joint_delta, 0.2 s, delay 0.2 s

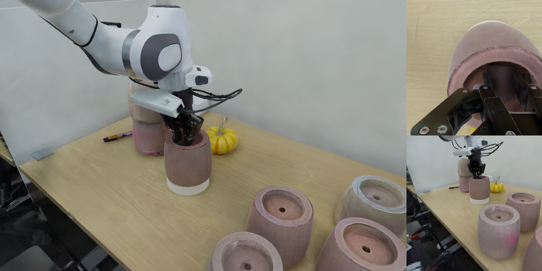R joints 5 3 0 -129 -1 138 5, 547 45 156, 8 -1 -100, -1 100 -1, 32. Camera 76 -368 556, 69 50 -52, 59 -81 0

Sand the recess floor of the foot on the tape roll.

R497549497563502481502468
